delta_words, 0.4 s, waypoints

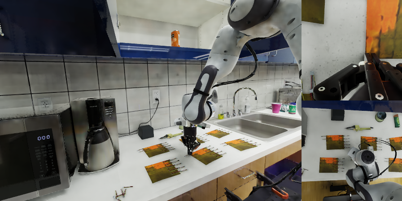R 209 407 666, -1 100 0, 47 0 -88, 5. Camera 424, -1 13 99, 100 5 0

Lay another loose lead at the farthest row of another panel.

R right 0 tipaway 0 open 15
